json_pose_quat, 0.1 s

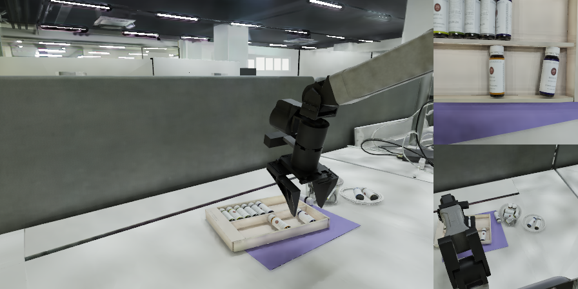R 485 22 102, 29 -13 -95, -22 -97 7, 74. Camera 138 518 377, 80 -57 -22, -58 -81 -1
{"arm": {"position": [0.485, 0.022, 0.102], "rotation": [0.051, 0.981, -0.102, 0.155], "gripper": 0.074}}

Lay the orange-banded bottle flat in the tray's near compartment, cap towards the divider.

{"arm": {"position": [0.502, 0.023, 0.128], "rotation": [0.045, 0.973, -0.106, 0.202]}}
